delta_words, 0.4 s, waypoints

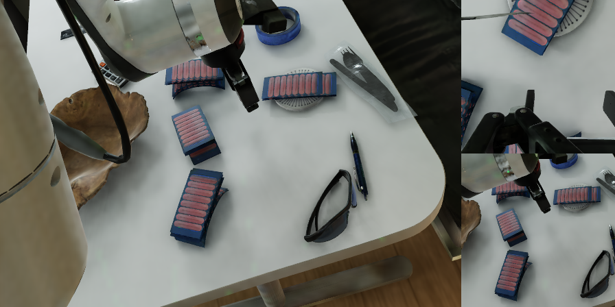R -142 637 604, 6 100 7, 37 4 -93, 70. Camera 717, -21 78 59, 97 25 0

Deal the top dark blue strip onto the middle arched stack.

R right 22 down 15 away 51 tipnear 3 cw 19 tipleft 3 close 1
